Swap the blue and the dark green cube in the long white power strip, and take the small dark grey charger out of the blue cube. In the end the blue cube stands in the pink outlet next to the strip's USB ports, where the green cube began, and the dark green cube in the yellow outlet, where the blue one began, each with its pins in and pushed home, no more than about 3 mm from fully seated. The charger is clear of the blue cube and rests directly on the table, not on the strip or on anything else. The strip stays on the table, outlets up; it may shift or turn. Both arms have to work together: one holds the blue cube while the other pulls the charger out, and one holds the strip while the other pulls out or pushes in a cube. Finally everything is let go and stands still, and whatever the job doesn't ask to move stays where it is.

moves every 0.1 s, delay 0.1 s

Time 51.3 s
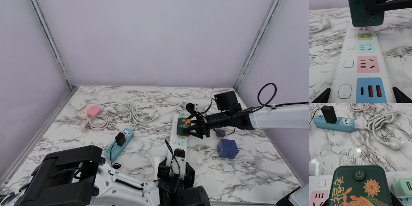C540 R537620352417552520524501597058 L527637323519532593598500480078

L479574483481510523490
L479575483481510523490
L479575484481510523490
L479575484481510523490
R500504499500498503490 L479575483481510523490
R501507499501497505490 L479575483481510523490
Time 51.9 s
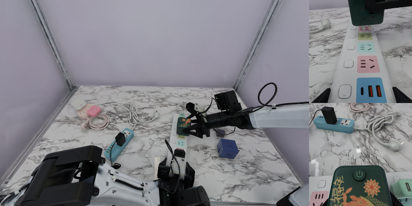C540 R537620352416551520524501597058 L527637323519532593598500480078

R501507500501498505490 L479575483481510523490
R502513501501498505490 L479574484481510523490
R503519499500497505490 L479575484481510523490
R503521497499498504490 L479575483481510523490
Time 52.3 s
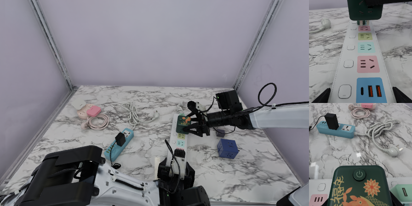C540 R536618353413545519521499598058 L527637323519532593598500480078

R504518497499499503490 L479575483481510523490
R503513497 L479575483481510523490
R502511497 L479574484481510523490
R503512497 L479574484481510523490
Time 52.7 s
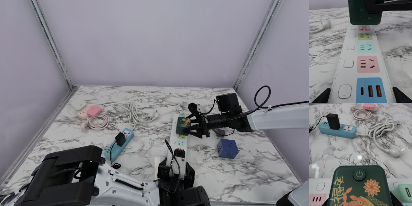C540 R536619353411543518520499598058 L527637323519532593598500480078

R503514497 L479575484481510523490
R503513497497500499490 L479575483481510523490
R502509498 L479575483481510523490
R501503499 L479574483481510523490
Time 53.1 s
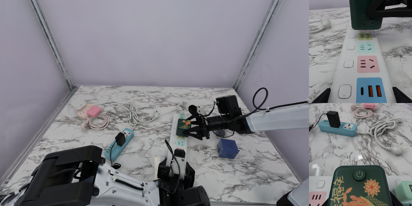C540 R537622353412543518520500598058 L527637323519532593598500480078

L479575484481510523490
L479575484481510523490
L479575483481510523490
L479575483481510523490
R500500500 L479575483481510523490
R501501500 L479574484481510523490
R501502500 L479575484481510523490
R501503500 L479574483481510523490
R501504500 L479575483481510523490
R500505500 L479574483481510523490
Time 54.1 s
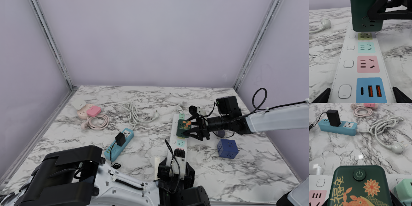C540 R537623352412543517520501598058 L527637323519532593598500480078

R500507501 L479574484481510523490
R499508501 L479575484481510523490
R498510501 L479575483481510523490
R498511501 L479574483481510523490
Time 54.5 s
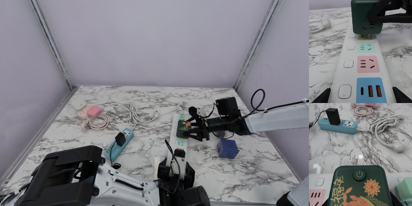C540 R537625352412543517520501598058 L527637323519532593598500480078

R504529494494502495490 L479575483481510523490
R509546488487504490490 L479575484481510523490
R515556481482506486490 L479574484481510523490
R521566474477508481490 L479574483481510523490
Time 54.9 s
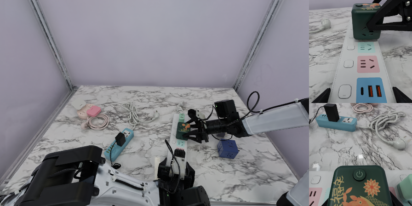C540 R537628353411543517519501598058 L527637323519532593598500480078

R527576467472509476490 L479575483481510523490
R533588460467511472490 L479575483481510523490
R540598453464512467490 L479575484481510523490
R546606446460513463490 L479575484481510523490
